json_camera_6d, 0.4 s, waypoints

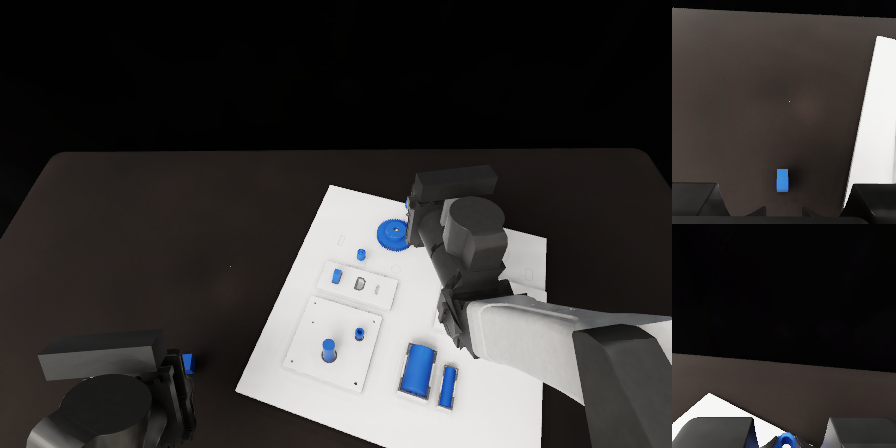R 126 -30 639, -16 -69 71, 99 -13 10, 13. L -194 199 481, -6 -31 95, 100 -7 4, 31. Camera 559, -1 -59 -80
{"right": {"position": [0.126, -0.030, 0.639], "rotation": [-0.020, -0.717, -0.697, 0.987, -0.126, 0.101], "gripper": 0.013}, "left": {"position": [-0.194, 0.199, 0.481], "rotation": [-0.056, -0.948, -0.312, 0.997, -0.071, 0.038], "gripper": 0.031}}

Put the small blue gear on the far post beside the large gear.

{"right": {"position": [0.125, -0.019, 0.645], "rotation": [-0.028, -0.730, -0.683, 0.988, -0.123, 0.091], "gripper": 0.000}, "left": {"position": [-0.194, 0.199, 0.480], "rotation": [-0.053, -0.948, -0.314, 0.997, -0.069, 0.040], "gripper": 0.032}}
